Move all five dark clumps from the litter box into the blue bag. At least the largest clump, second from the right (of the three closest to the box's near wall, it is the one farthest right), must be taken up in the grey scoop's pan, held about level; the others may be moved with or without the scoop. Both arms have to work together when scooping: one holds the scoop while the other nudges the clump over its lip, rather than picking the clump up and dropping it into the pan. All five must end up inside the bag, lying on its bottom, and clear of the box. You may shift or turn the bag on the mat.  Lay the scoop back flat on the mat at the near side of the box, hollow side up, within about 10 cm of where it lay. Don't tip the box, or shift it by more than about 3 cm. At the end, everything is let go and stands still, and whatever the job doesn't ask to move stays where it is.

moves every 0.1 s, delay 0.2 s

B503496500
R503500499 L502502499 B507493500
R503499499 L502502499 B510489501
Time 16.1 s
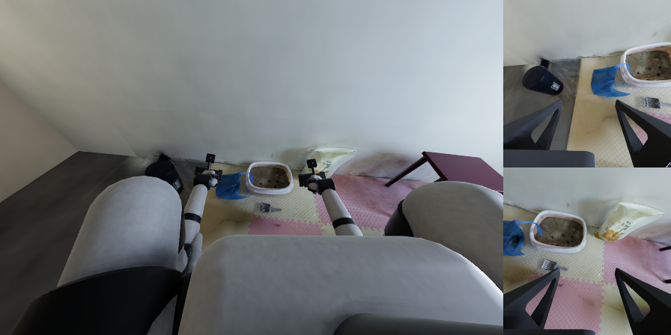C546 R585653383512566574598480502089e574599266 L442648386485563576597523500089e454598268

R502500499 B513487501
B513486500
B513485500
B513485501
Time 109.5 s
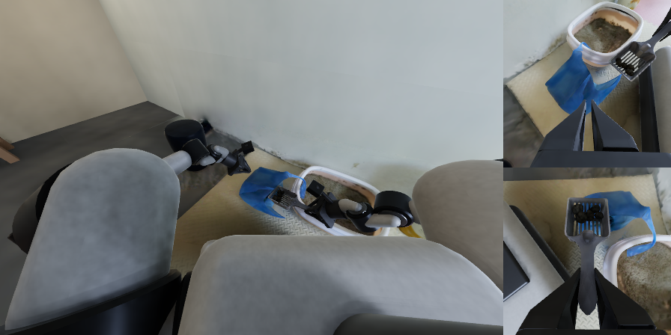C546 R554627312455581539563498578022e620529251 L499618352570570513518500402009e418568272

B497519516
B496519516
B496520516
B496520516
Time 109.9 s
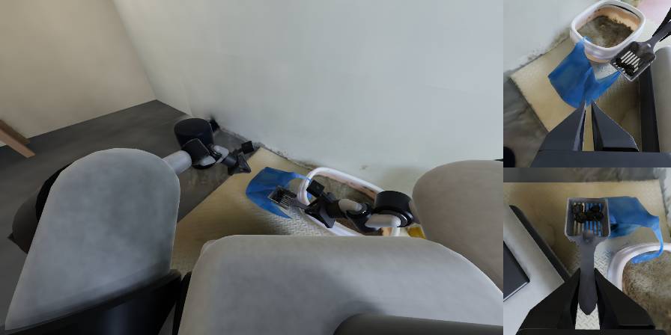C546 R556626313455581539563498578022e622528251 L502617353570570513518500402009e420566272

B497520516
B497519516
B497519515
B497514511
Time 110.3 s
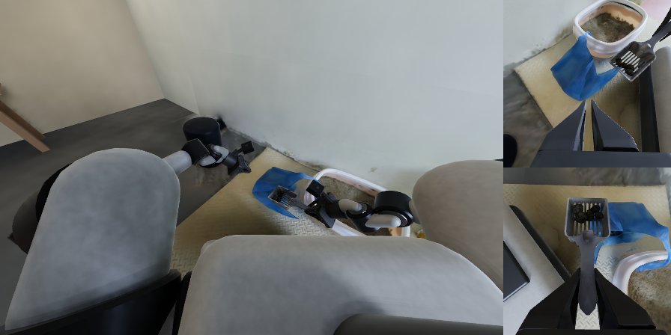C546 R552626312456581539563498577022e617528251 L497616353570570513518500402009e416566273

B498509506
B499505502
hold
hold
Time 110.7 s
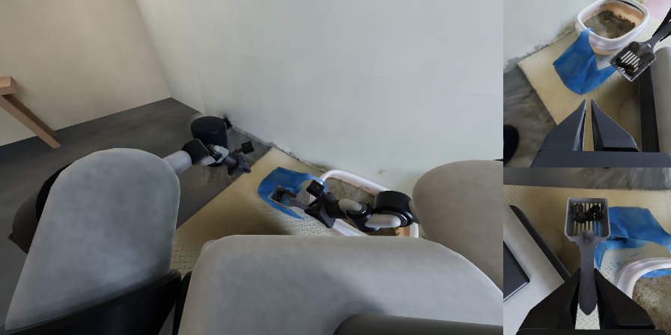C547 R556626313455581538562498578022e622528253 L501616353570570514519500402009e420566272

hold
R514503504497500497490
R529505508494500493490
R536504511494500491490
R537504513494501490490
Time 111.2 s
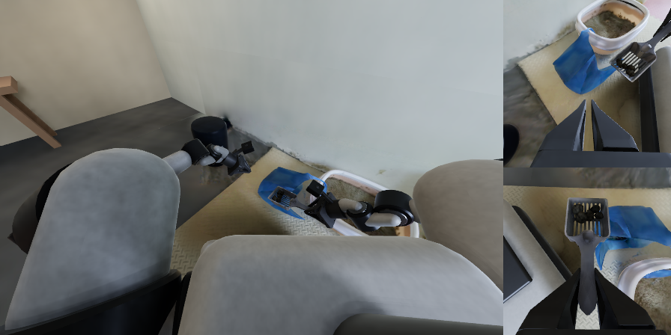C547 R557626313456582535562500578022e622527253 L501616353570570514519500402009e420566272

R535505513493501490490
R534505515493500490490
R531506517492500490490
R531507520491500489490
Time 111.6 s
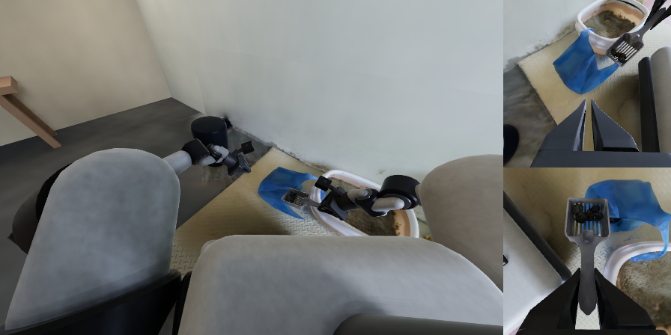C547 R572628318468591527562499578022e622525254 L501616353570570514519500402009e420566272

R522506516494500492490
R514506516494500492490e496515516
R512508517492500490490e494522523
R502504526493499489490
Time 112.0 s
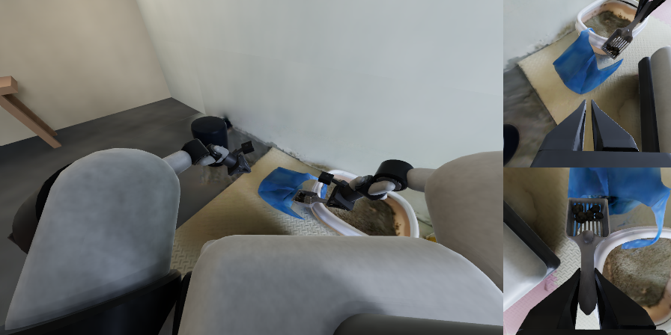C547 R582630323480596517562499578022e623530257 L501616353570570514519500402009e420566272

R490502527495498491490
R482508521494499493490
R483510522495500492490
R483516526496499494490
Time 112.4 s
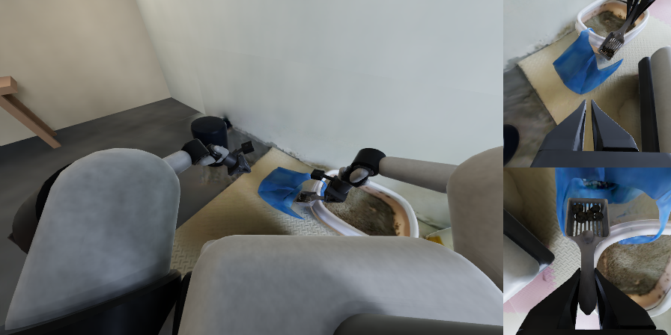C547 R583634330495600504562500579022e619541269 L501616353570570514519500402009e420566272

R483522527497499496490
R488522524497500496490
R488524521499500499490
R488527521501499501490
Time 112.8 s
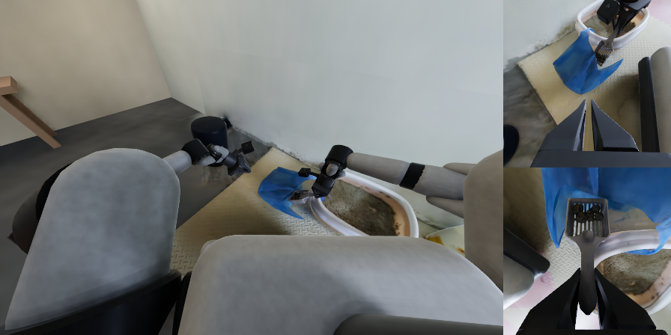C547 R578641339504600498562500579022e611552280 L501616353570570514519500402009e420566272

R493520513e488510510
R493514507499500499490
R491510509
R490505512498500496490
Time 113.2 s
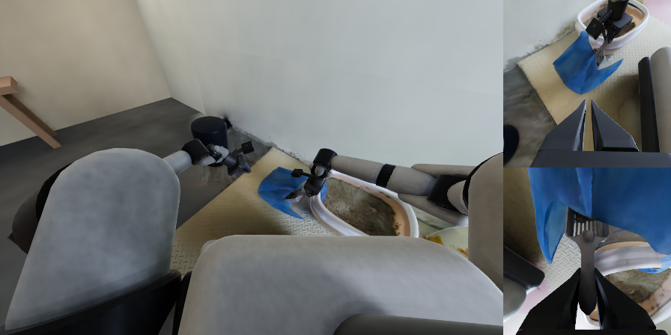C547 R574649345504600497561500579022e604558287 L501616353570570514519500402009e420566272

R492502511497500494490
R493496508496500493490
R494493506494500492490
R496491504493499490490e471485523
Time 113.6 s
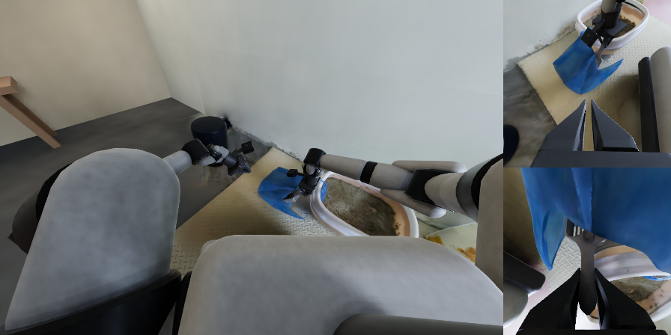C547 R571651348509599493562500579022e597559292 L501616353570570514519500402009e420566272

R495488505493499489490e467483523
R492487505493500490490
R491488506494500491490
R493491504495500491490
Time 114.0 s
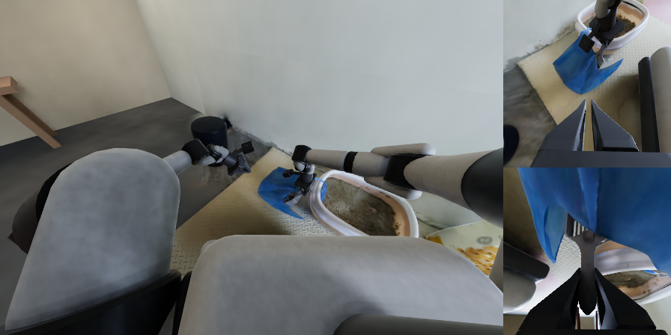C547 R569649348522596481561501579022e586554300 L501616353570570514519500402009e420566272

R495493503495500491490
R495494504496499493490e465490510
R494494505497499494490e467491508
R495494507498500496490
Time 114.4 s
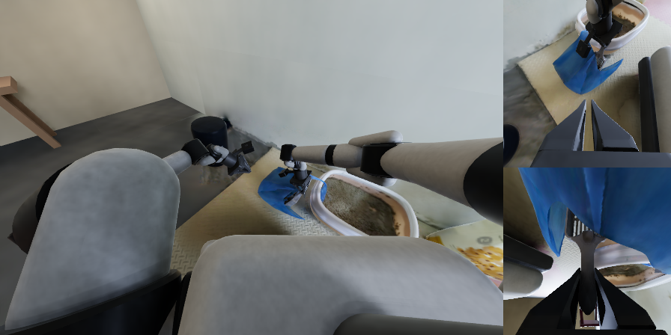C547 R567646347533590472562501579022e573551305 L501616353570570514519500402009e420566272

R495495504498500497490
R502496497500499499490
R505495494502499501490
R511492489504501502490
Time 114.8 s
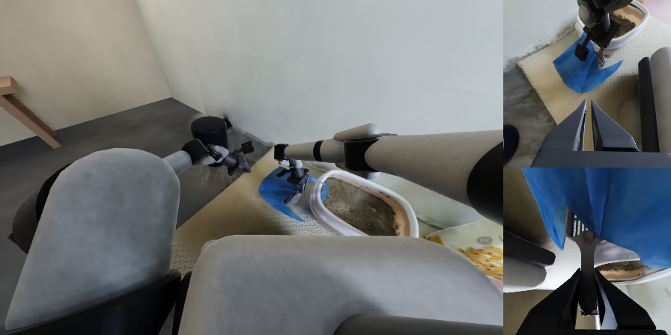C547 R565645348538587469561501579022e566548307 L501616353570570514519500402009e420566272

R515489487505502503490
R519482482506502506490
R524476478506501508490e557480475
R530472475509502510490e562473464
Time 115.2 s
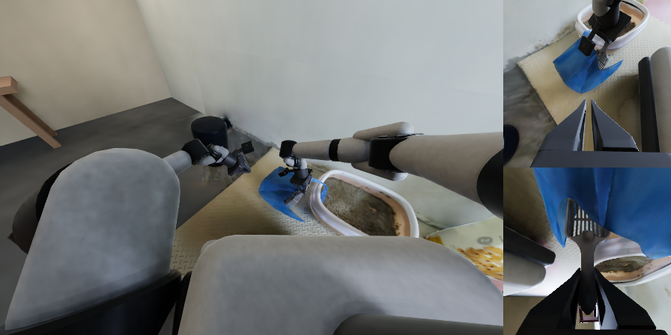C547 R566640344533591475560500580022e579545303 L501616353570570514519500402009e420566272

R532469477512502512490
R528477480512502512490
R525489482509502509490
R518494488506502506490
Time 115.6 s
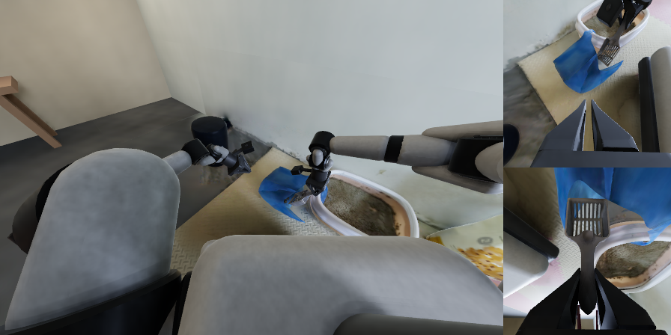C547 R574629334516598487560500580022e602537290 L501616353570570514519500402009e420566272

R513497489505501506490
R510499491505500506490
R511500490504501504490
R510500493504501503490
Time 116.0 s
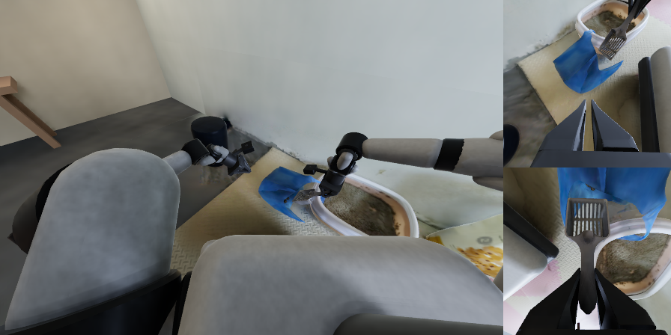C547 R579626330506600496561499579022e611530278 L501616353570570514519500402009e420566272

R506501495503500502490
R506502494502500503490
R506503495503500504490
R508504494504500503490
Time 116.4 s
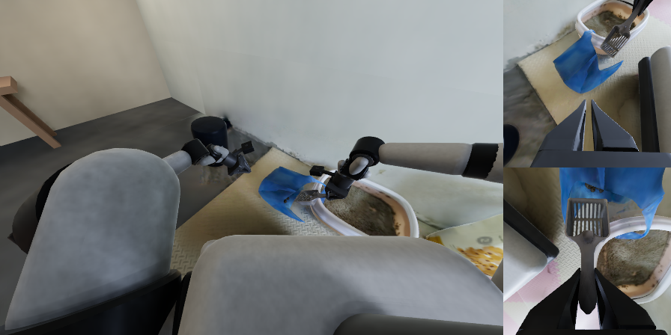C547 R582625327500600501562499578022e614527271 L501616353570570514519500402009e420566272

R507504494502500502490
R504503496
R502501500
hold
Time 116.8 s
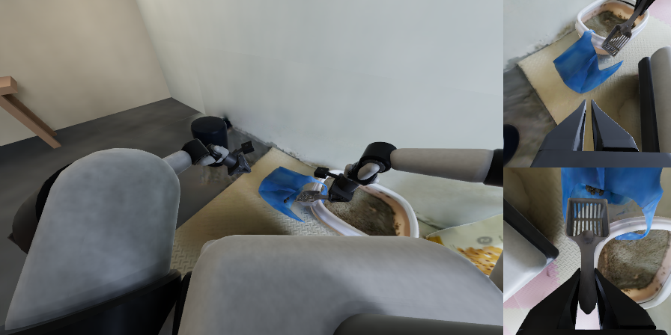C547 R584626326495600505562499578022e616525267 L501616353570570514519500402009e420566272

hold
R508504488503501503490
R516507475505503505490
R523509469503505504490
